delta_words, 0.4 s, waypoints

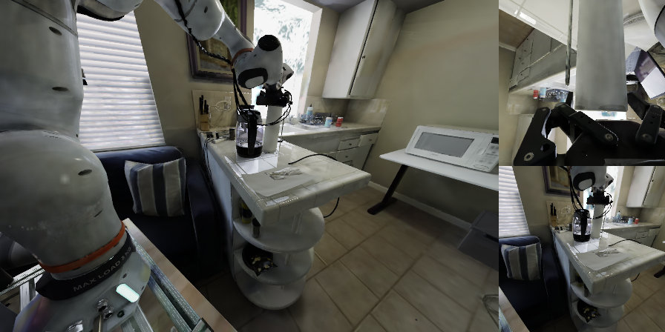R 142 24 838, 24 57 79, -95 -2 30, 88. Camera 288, 1 42 91, 100 -3 0

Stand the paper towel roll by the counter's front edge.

R right 6 down 4 away 19 tipnear 1 tipright 1 close 1
